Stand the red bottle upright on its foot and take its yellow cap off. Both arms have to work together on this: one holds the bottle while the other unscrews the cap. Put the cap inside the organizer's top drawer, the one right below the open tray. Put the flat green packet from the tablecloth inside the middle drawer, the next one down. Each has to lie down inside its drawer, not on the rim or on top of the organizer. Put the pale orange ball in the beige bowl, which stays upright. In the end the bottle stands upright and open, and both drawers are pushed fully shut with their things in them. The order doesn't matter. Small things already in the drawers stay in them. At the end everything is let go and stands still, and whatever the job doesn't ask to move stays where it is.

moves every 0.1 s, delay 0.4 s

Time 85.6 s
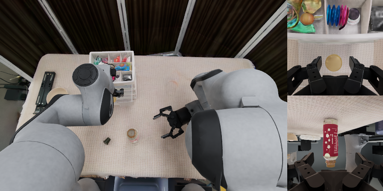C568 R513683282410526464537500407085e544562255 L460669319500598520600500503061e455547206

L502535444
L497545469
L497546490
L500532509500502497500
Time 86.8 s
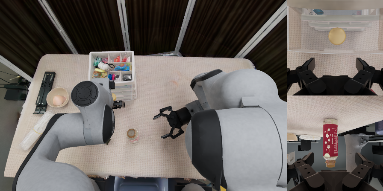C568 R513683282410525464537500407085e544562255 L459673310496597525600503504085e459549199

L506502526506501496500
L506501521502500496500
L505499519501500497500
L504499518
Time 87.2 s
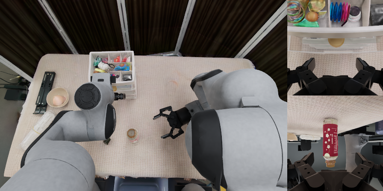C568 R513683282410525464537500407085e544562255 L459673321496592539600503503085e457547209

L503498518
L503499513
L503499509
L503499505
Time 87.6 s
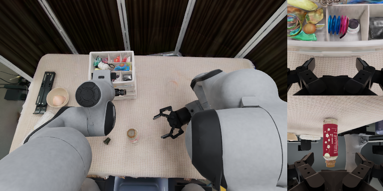C568 R513683282410525464537500407085e544562255 L459674326498591541600501503085e454547216

L502498504
L502496492
L503495481
L503491467498500499500
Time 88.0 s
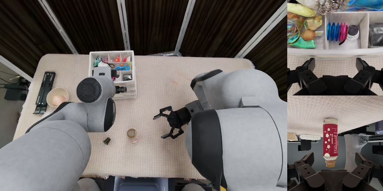C568 R513683282410525464537500407085e544562255 L460674328498591541600501503085e454547218

L501489455496501500500
L498483452494501501500
L496476455493501502500
L496477468495501502500e522515433
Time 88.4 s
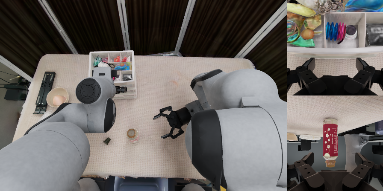C568 R513683282410525464537500407085e544562255 L461673326500591541600498503085e454547214

L495481479e518513451
L496488487
L496494490
L498498491
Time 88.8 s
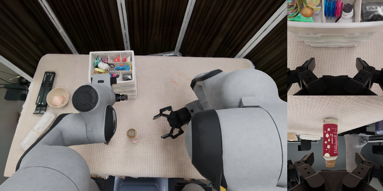C568 R513683282410525464537500407085e544562255 L462669314500594535600499503085e456548201

L499499491
L500498493
L500497495
L500498498
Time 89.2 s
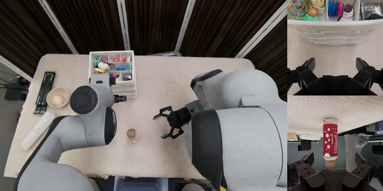C568 R513683282410525464537500407085e544562255 L461668313498594535600501503085e458549195

hold
hold
hold
hold
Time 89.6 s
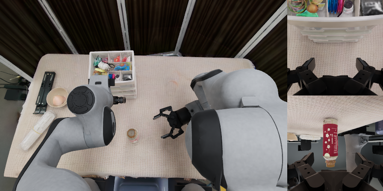C568 R513683282410525464537500407085e544562255 L461667311500594534600500502085e458550193

hold
hold
hold
hold
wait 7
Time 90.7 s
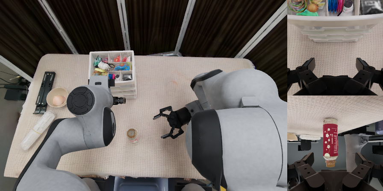C568 R513683282410525464537500407085e544562255 L461667311500594533600500502085e458550192

done
